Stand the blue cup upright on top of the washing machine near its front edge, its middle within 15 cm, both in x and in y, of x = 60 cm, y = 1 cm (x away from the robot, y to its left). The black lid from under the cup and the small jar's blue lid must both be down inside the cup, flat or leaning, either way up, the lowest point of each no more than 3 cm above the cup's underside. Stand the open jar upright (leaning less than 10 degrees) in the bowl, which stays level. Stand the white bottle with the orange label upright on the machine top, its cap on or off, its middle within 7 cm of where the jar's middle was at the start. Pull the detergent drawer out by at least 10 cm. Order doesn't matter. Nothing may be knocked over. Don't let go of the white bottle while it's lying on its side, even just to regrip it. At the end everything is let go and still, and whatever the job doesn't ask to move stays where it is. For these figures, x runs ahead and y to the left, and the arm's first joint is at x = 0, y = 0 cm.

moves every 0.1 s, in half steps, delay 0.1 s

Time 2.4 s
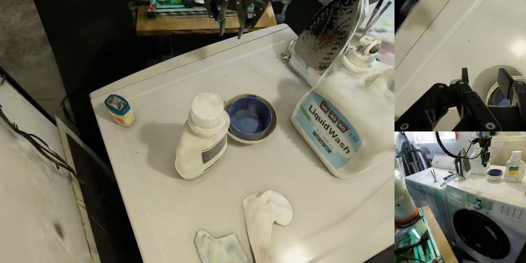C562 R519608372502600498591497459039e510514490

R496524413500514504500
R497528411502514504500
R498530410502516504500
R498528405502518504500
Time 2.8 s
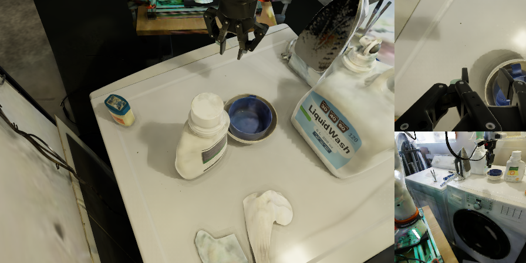C562 R519612360502600498588498452039e510518479

R498524421504516503500
R500522429504514503500
R500518438504512503500
R500512445504510503500
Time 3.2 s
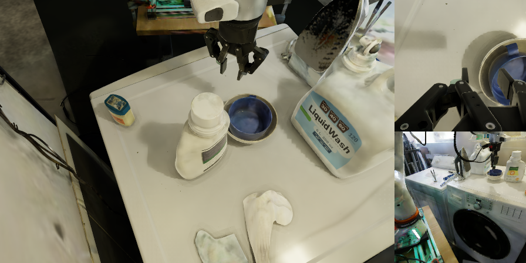C562 R519617350502600498584497446039e509524469

R499510453505510504500
R498508460505508504500
R498506467505508504500
R498504471504506503500
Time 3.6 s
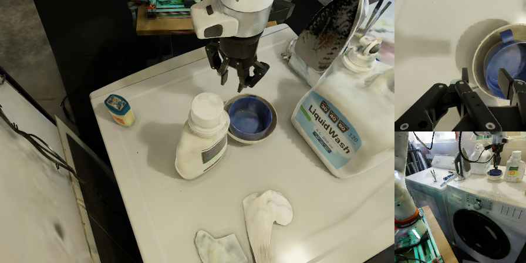C562 R519619343502600498582497443039e509529462

R497504474504506503500
R496502477505506504500
R497504479505506504500
R498502483503506505500
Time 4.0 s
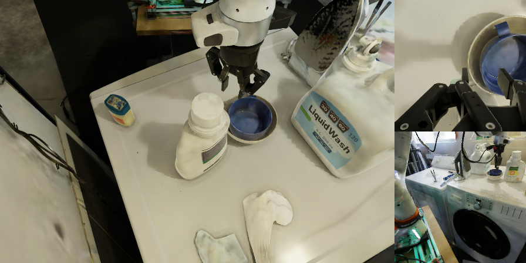C562 R519620340502600499581497441039e509532459

R496500489503504505500
R494498494503504505500
R494496497
R495494498
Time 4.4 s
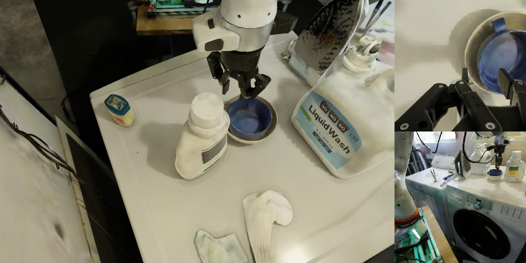C562 R520621338502600499580498440039e510533457

R493496499
R495496498
R496498497
hold
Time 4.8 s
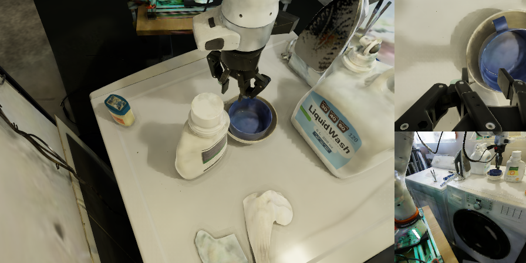C562 R519620338500600500580500440039e510534457

hold
hold
hold
hold
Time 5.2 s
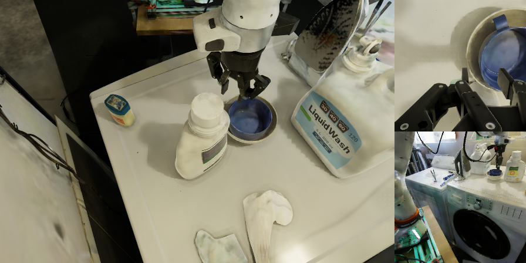C562 R519621338500600500580500439039e510534456

hold
R502520504
R502536504
R502546504
R503550501
R502544499
R501536497
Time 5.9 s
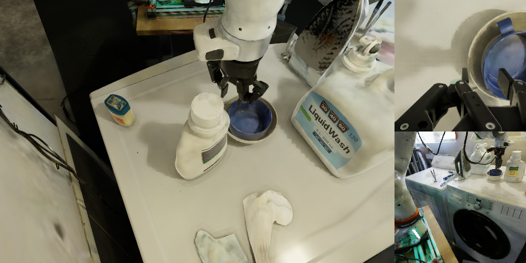C562 R519626339500600502580502440039e510536455

R501530497
R502526499495500498500
R502520499495500498500
R502520499495500498500
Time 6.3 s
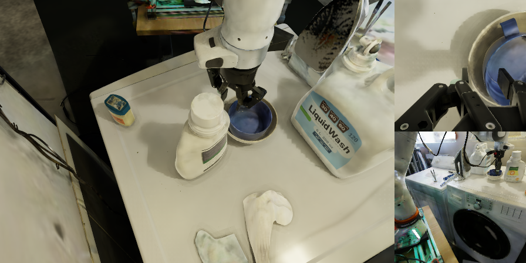C562 R519630339500600503580502440039e510537454

R502520499495500498500
R503520496495500498500
R503516496493500499500
R503512496493500499500
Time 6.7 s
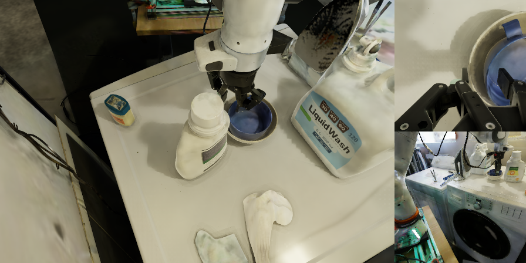C562 R519632339500600503580502440039e510537454

R502508499495500498500
R502506499
R500504500
hold
